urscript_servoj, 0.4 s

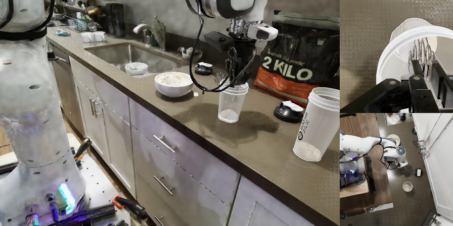R joints -9 8 -3 -120 1 129 16, 556 -125 111, 0 0 -100, 47 88 0, 14. Camera -35 -488 404, 56 65 -51, 77 -64 2
servoj([-0.1630, 0.1358, -0.0606, -2.0951, 0.0108, 2.2489, 0.2843])
rq_move(213)

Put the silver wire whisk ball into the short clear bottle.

rq_move(119)
